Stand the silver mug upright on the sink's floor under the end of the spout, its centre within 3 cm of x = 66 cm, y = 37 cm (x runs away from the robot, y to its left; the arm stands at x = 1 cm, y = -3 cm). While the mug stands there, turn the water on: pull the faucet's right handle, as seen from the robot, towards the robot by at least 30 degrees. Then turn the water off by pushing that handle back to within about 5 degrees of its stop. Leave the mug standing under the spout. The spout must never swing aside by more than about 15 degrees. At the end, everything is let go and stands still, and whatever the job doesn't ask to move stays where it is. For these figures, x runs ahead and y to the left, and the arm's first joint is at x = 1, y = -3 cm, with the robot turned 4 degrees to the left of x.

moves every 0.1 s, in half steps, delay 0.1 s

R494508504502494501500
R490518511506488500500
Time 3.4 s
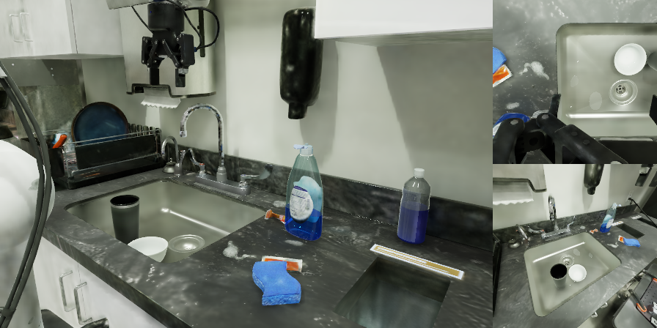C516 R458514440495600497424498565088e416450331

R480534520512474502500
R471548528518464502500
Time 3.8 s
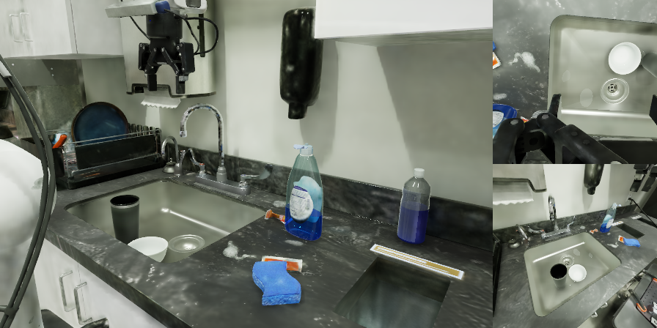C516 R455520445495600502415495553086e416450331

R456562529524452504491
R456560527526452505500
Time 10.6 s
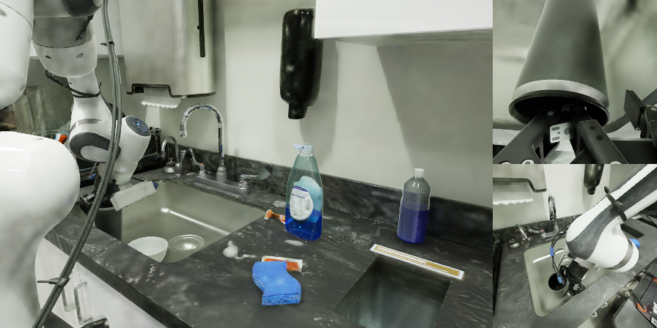C516 R387606484446579530452501412045e420469389

R499502504500500500460
R501500504500500500460
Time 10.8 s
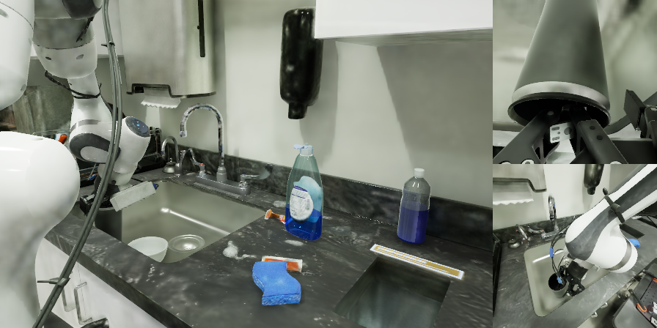C516 R387606485446579530452501412043e420470389

R499500502500500500460
R499500502500500500467
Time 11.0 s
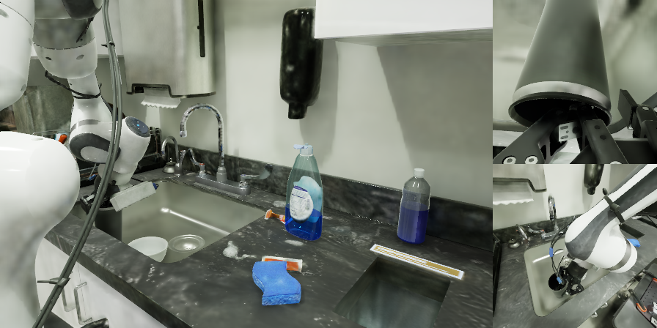C516 R387606485446579530452501412024e420470389

R500500500500500500476
R500500500500500500485
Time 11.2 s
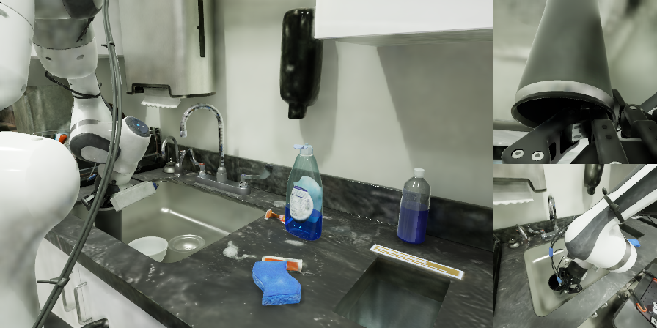C516 R387606485446579530452501412011e420470389

R501500498500500500489
R501500498500500500489
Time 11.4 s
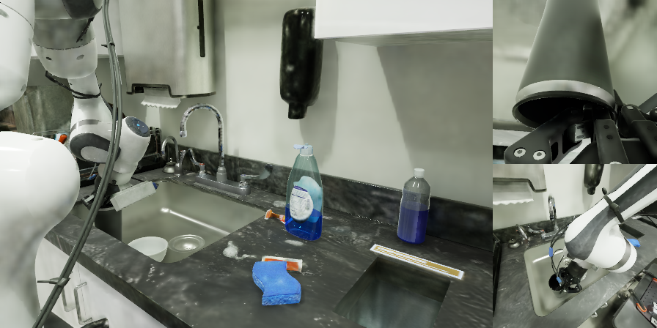C516 R387606485446578530452501412011e420469389

R501500498500500500489
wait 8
R501480498
R501460498
R509426505
R519392511500502500490
R542406524500508500490
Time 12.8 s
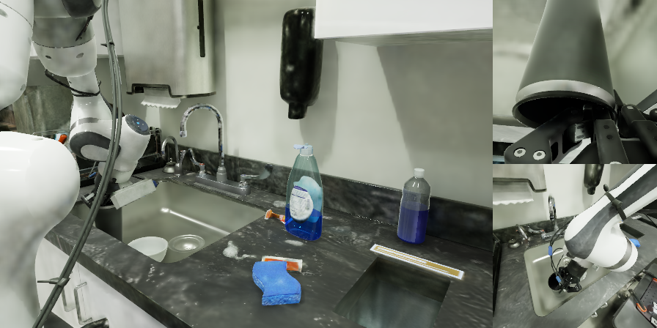C516 R387602487447579531452502412011e420468387

R563432531500514500490
R567464526497514501490
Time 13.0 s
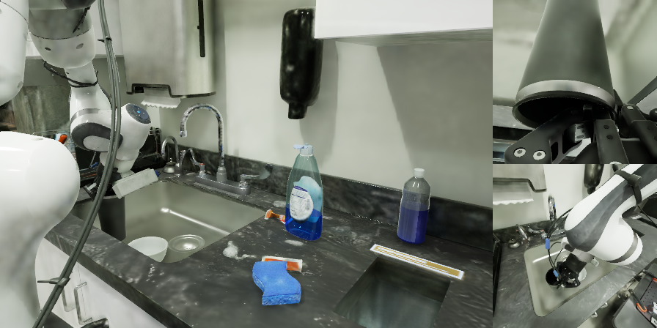C516 R391595490448578534450505414011e420466385

R574490531496514501490
R576500542496514501490
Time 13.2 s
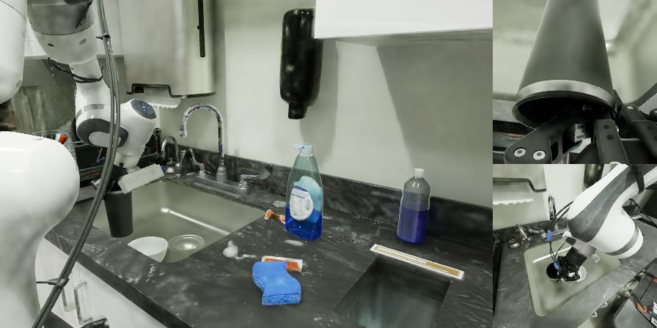C516 R396595492450578536447505416011e421466385

R566502547497514501490
R569506557498514499490
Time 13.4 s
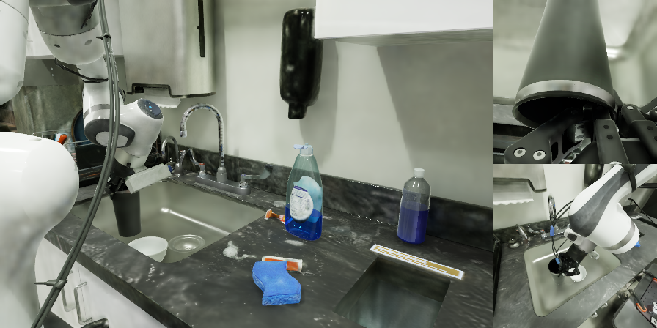C516 R402595494451578538444506417011e423467386

R572508560500516500490
R566508558500516500490
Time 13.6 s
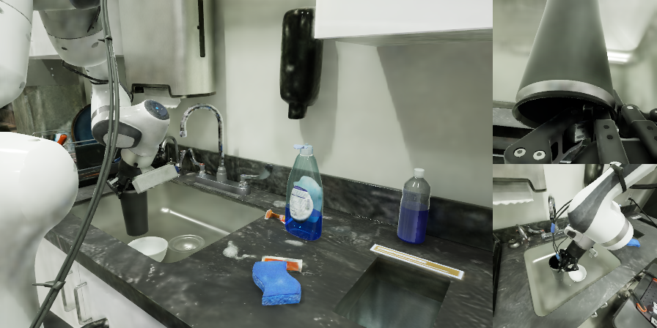C516 R406596497453578540441506419011e424468388

R571508562500516500490
R574508565500518500490
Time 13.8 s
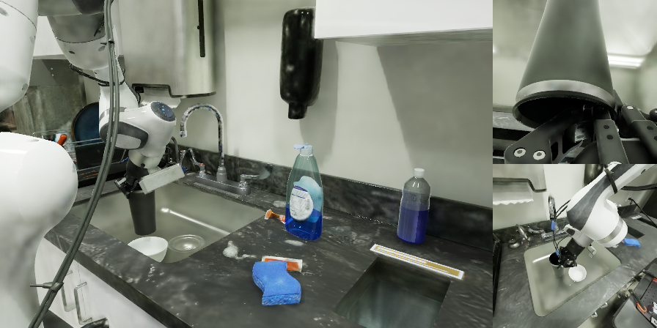C516 R411597500454578542439507421011e425470390

R567506562500518500490
R573508564500518500490
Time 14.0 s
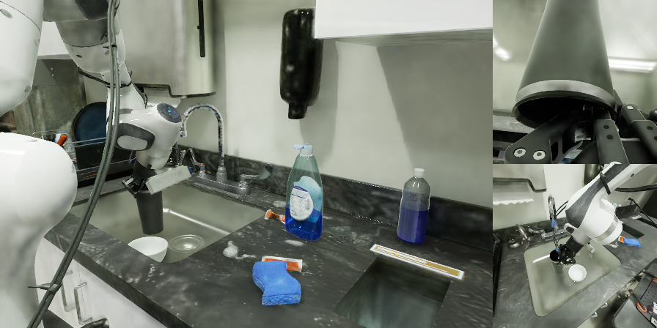C516 R416598504456578544436508424011e427472392

R576508568500518500490
R569506563500518500490
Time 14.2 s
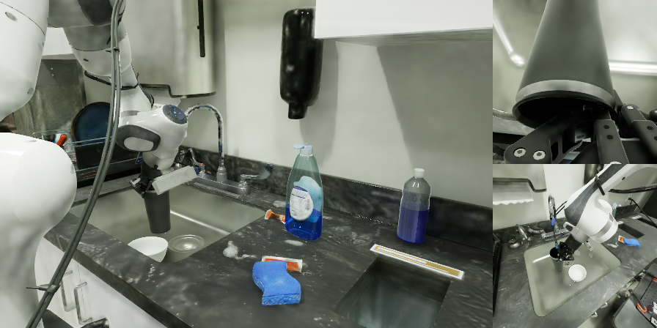C516 R421599507458578546433508426011e428474394

R568508560500516500490
R563510556500516500490
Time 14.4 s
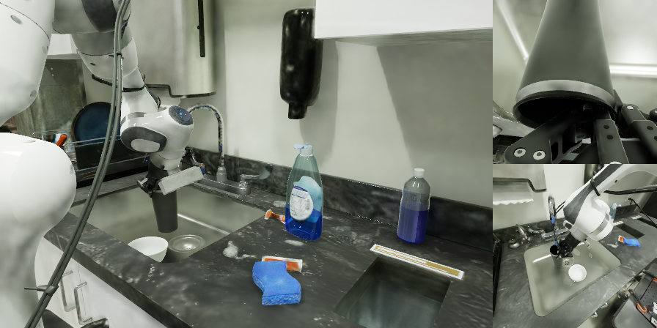C516 R426600511460578548431509429011e429476396

R556508552500514500490
R547506547500512500490
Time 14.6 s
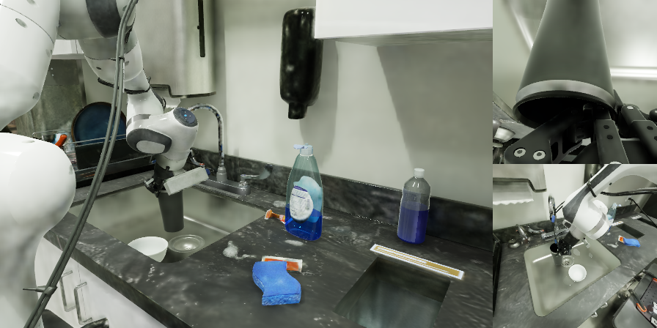C516 R430602514462578550429510431011e430478397

R535510538500510500490
R524514528500508500490
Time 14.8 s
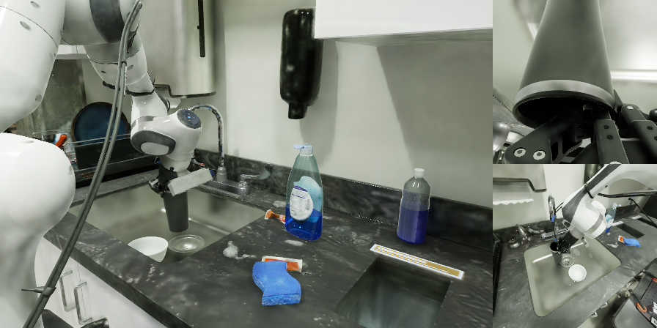C516 R433603516463578551427510432011e431480399

R517516523
R512514519
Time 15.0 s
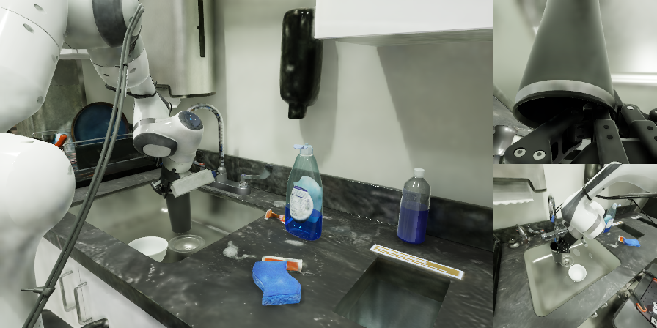C516 R434605516464578551427511433011e431481400

R510510519
R508508518
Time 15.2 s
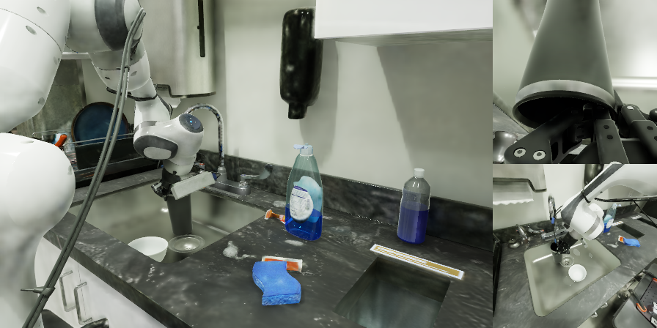C516 R434607516465579551427510433011e431482401

R507502517
R507500517
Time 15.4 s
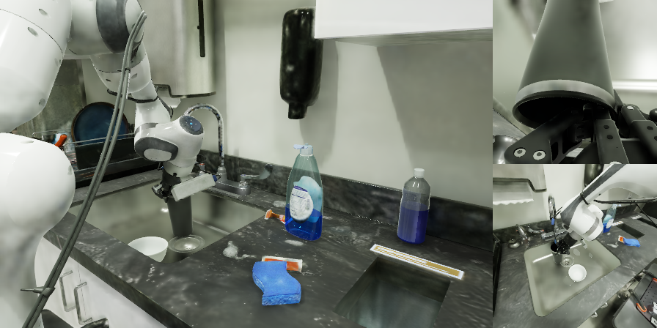C516 R434608517465579551426510433011e431483401

R505500517
R505500515
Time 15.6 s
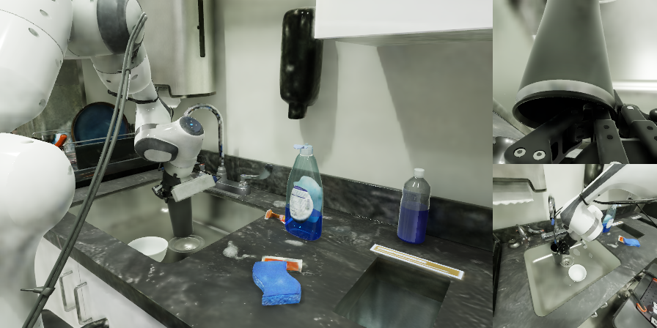C516 R434608517465579551426510433011e431483401

R506500513
R506500513
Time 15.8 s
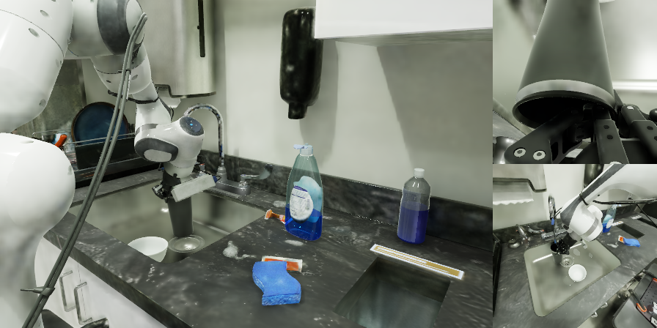C516 R434608517465578551426510434011e431483401

R504500512
R505500510
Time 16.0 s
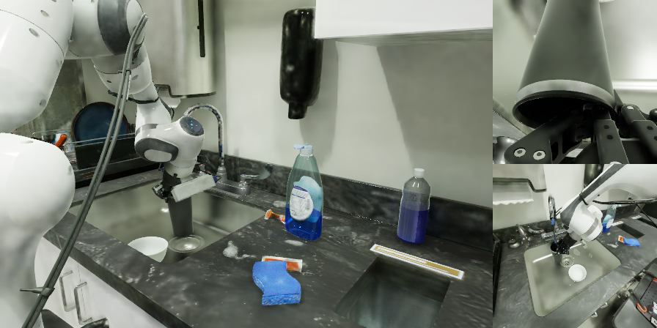C516 R435608518465578551426510434011e432483402

R504500508
R502500505
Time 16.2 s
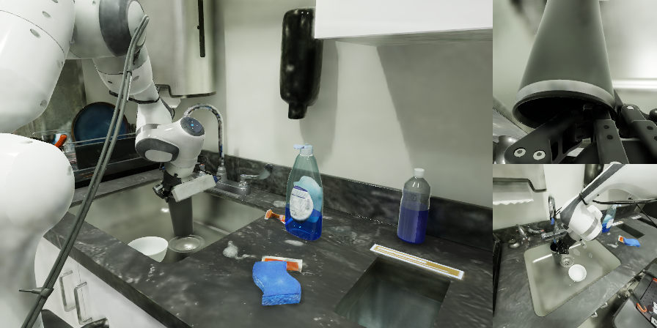C516 R435608518465578552425510434011e432484402

hold
hold
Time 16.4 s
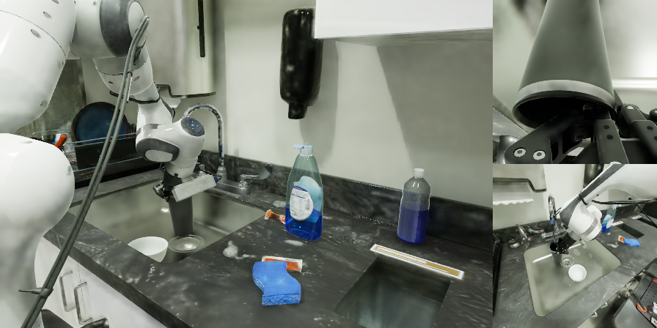C516 R435608519465578552425510434011e432484402

hold
hold
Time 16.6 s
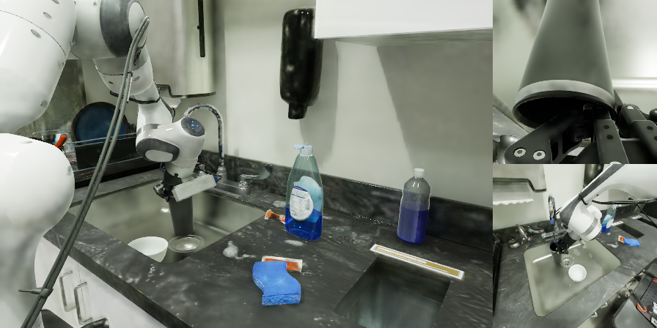C516 R435608519465578552425510434011e432484402

hold
R501500498500500500533
R501500498500500500533
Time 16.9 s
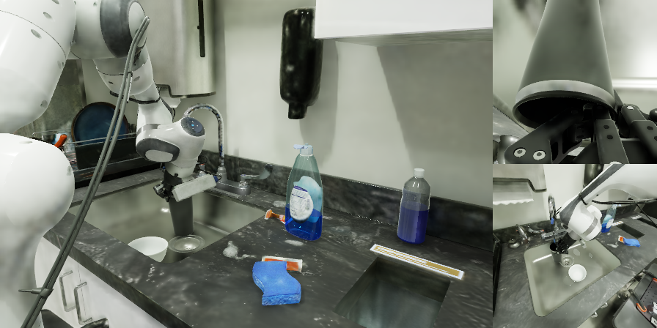C516 R435608519465578552425510434011e432484402

R501500498500500500532
R498500499500500500524
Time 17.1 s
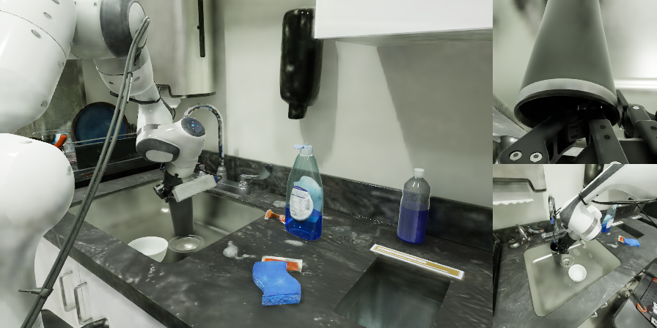C516 R435608519465578552425510434028e432484402

R498498499500500500515
R496498499500498500507
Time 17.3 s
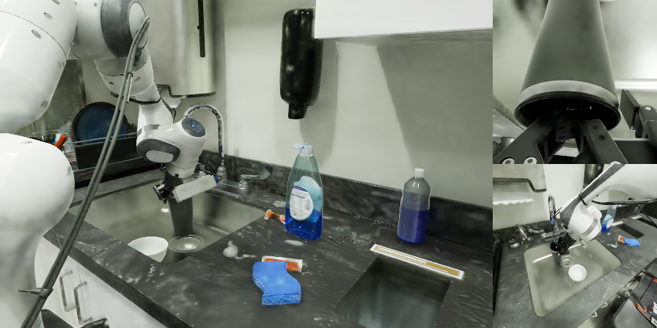C516 R435608519465578552425510434044e432484402

R498498499
hold
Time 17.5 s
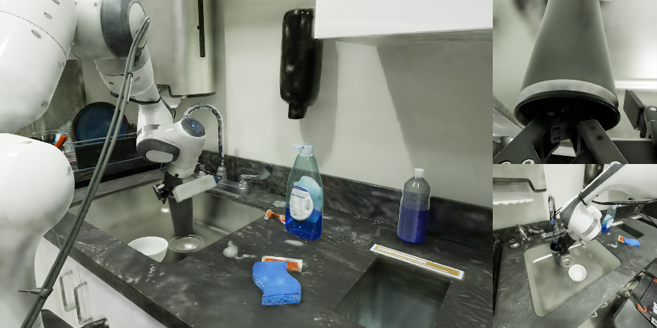C516 R435608519465578552425510434044e432484402

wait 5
R507482488
R513468477
R530436458499500497500
R545408435497498497500
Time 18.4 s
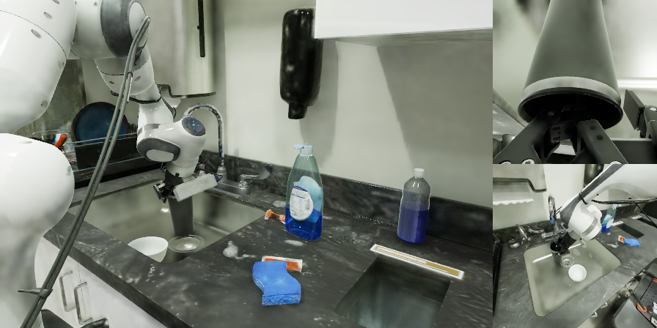C516 R437606519465578553425511434044e433483401

R569400427493494485500
R585402424488490474500
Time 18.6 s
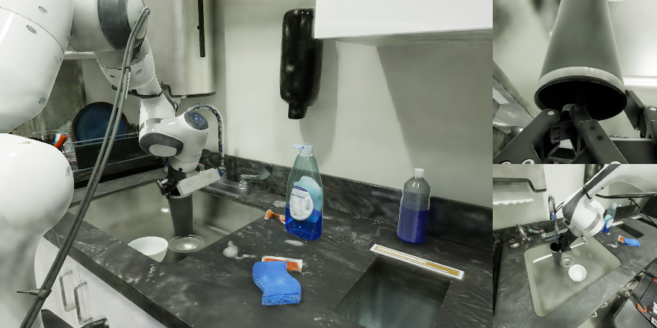C516 R442600517467578553427515433044e433479398

R591422435484490467500
R588444449482490462500
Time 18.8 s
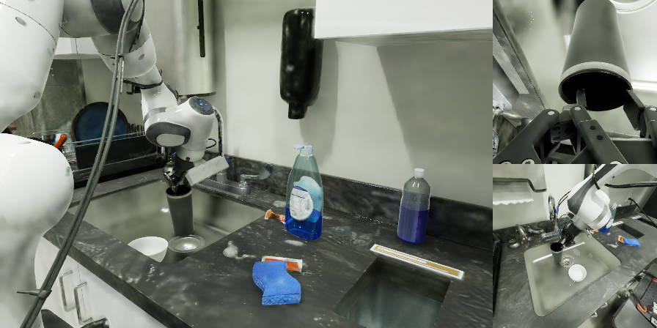C516 R450593513473582550432520430044e433474394

R552470461486494474500
R551482471485494471500
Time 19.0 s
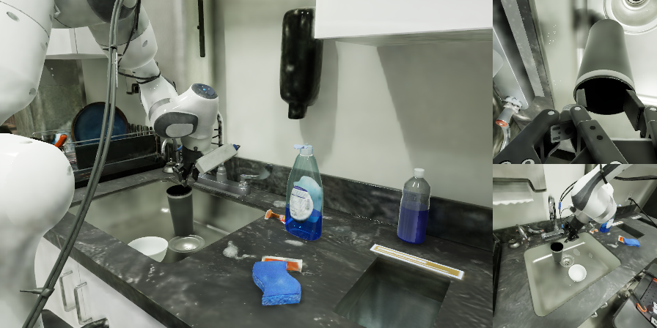C516 R457589512479586547436524427044e432472392

R559486477486492467500
R577482481485492459500
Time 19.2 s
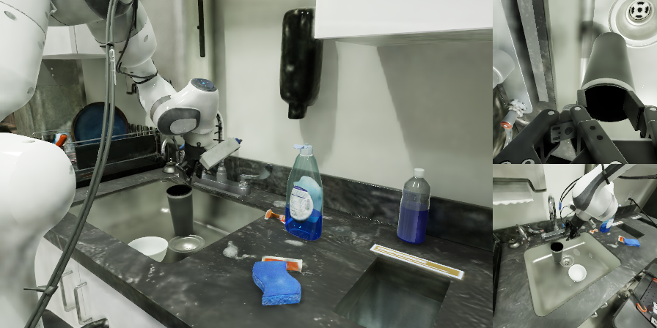C516 R461589510485589543441527424044e431472391

R588474487486492457500
R591470495487492453500
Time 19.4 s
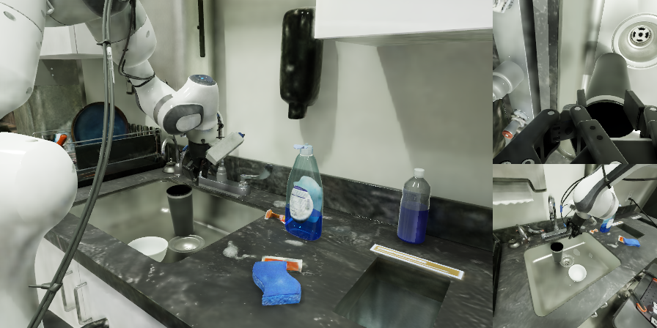C516 R467588509493592539448530420044e430472391

R593468502489490454500
R593470506490490452500
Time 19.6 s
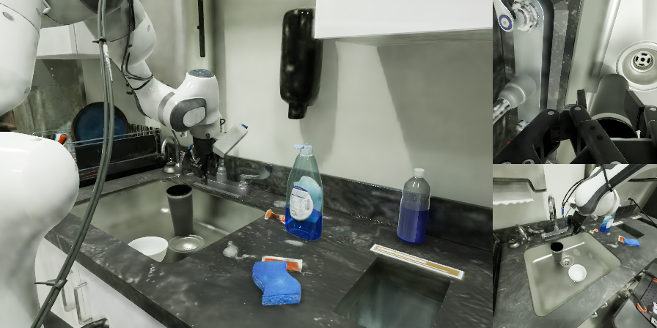C516 R474586508503593536455533417044e429472391

R597474509490490452500
R598478516492492452500
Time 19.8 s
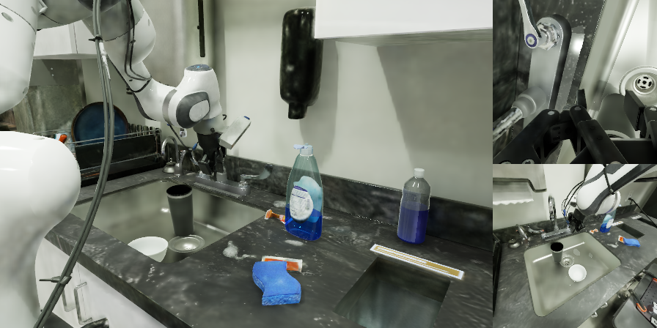C516 R481583508512593534463536414044e428472392

R598478523491492454500
R575482523494496464500
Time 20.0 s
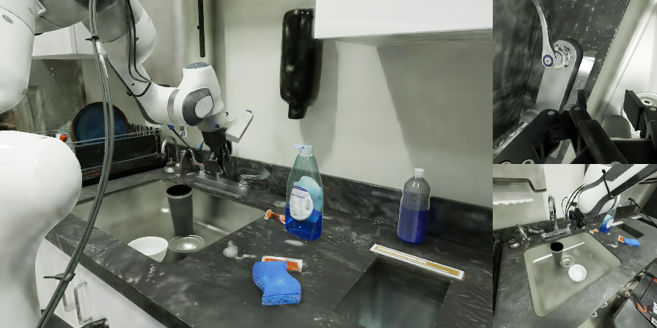C516 R488582508521592532471537412044e427473393

R566480536497498473500
R554480545500500481500
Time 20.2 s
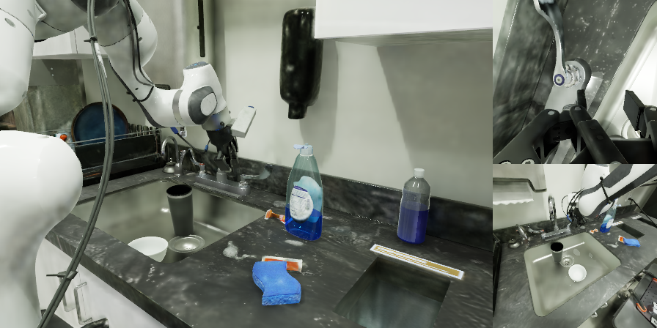C516 R493581509527591531476537410044e426475395

R551478548501502485500
R548482545500502487500
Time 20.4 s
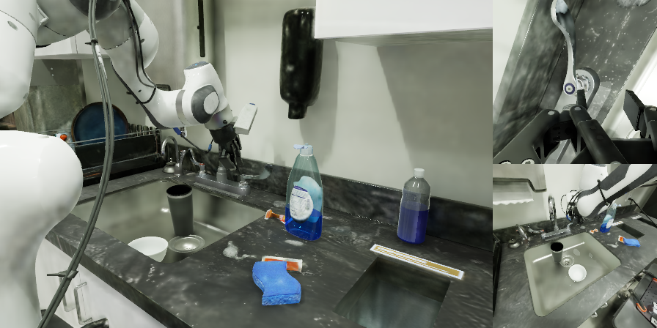C516 R497579512531590532478539410044e426477397

R542484538498504489500
R535488534498504493500
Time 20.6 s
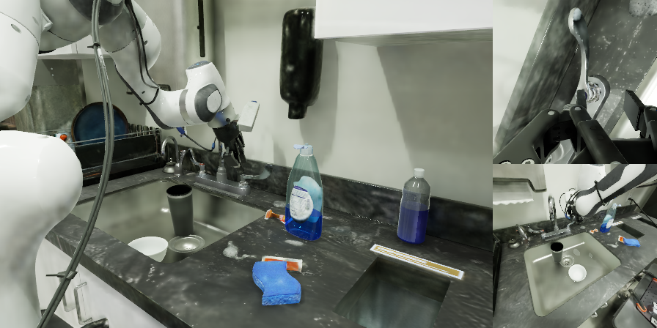C516 R499578515533589532480539410044e427479398

R525490530499506496500
R520490526
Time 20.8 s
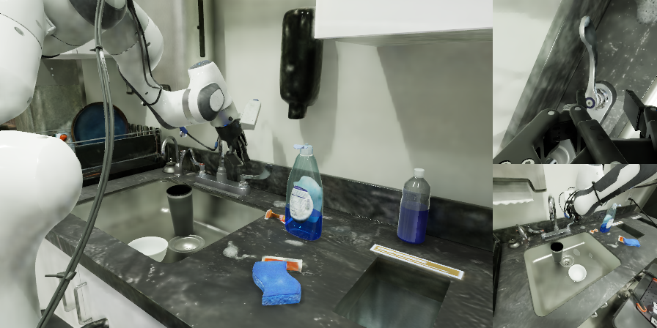C516 R501578517534589532481539410044e427480400

R517490523
R515490522
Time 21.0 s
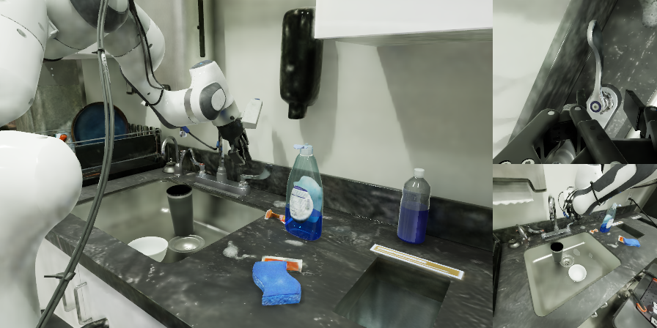C516 R502577518534588532481540410044e428481401

R515490524
R512494521
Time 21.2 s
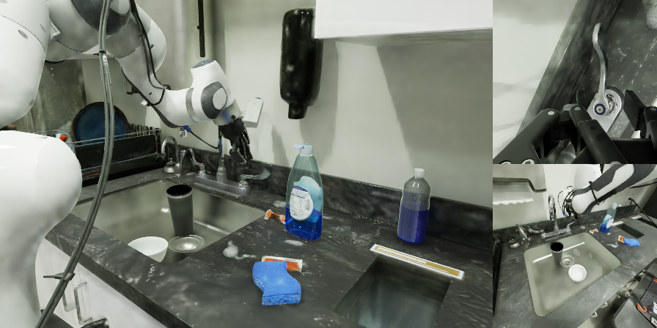C516 R504576519535588531481539410044e428482401

R507496515
R502498511
